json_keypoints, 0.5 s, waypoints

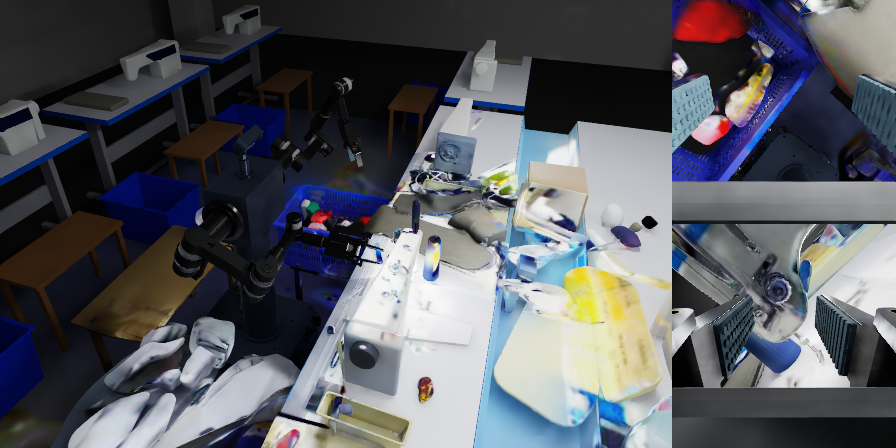R 601 -24 114, 100 -3 -2, -3 -71 -70, 43. L 343 496 202, 30 0 -95, 62 -76 20, 84. Base. Camera 961 -1485 1285, -28 78 -56, 94 34 0
{"right": {"points": [481.0, -21.0, 116.4, 601.9, -1.5, 136.4, 600.1, -46.5, 92.5]}, "left": {"points": [307.2, 496.0, 317.0, 375.5, 456.1, 212.7, 310.5, 535.2, 192.2]}, "base": [0.0, 0.0, 0.000]}

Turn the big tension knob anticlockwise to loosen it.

{"right": {"points": [484.6, -22.7, 120.6, 605.3, -2.1, 142.3, 603.9, -48.0, 96.5]}, "left": {"points": [307.2, 496.2, 317.1, 375.3, 456.3, 212.7, 310.3, 535.3, 192.2]}, "base": [0.0, 0.0, -0.001]}
